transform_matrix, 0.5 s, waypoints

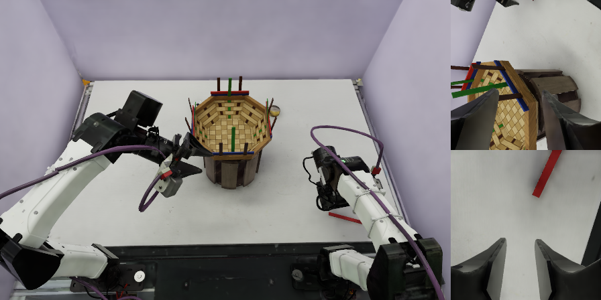R 195 -325 96, 16 -43 -89, -99 -10 -12, 28. L 195 33 315, -19 -86 -48, -50 50 -71, 44. Camera -169 -10 927, 55 -1 -84, -1 -100 1
right matrix: 0.039 -0.987 0.157 0.195 -0.896 -0.104 -0.431 -0.325 0.442 -0.124 -0.888 0.096; gripper: 0.028
left matrix: -0.847 -0.498 -0.187 0.195 -0.105 0.501 -0.859 0.033 0.521 -0.708 -0.477 0.315; gripper: 0.044

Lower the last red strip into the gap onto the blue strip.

right matrix: -0.257 -0.962 -0.091 0.189 -0.870 0.271 -0.411 -0.361 0.420 -0.026 -0.907 0.048; gripper: 0.032
left matrix: -0.848 -0.497 -0.186 0.195 -0.107 0.504 -0.857 0.033 0.519 -0.706 -0.481 0.313
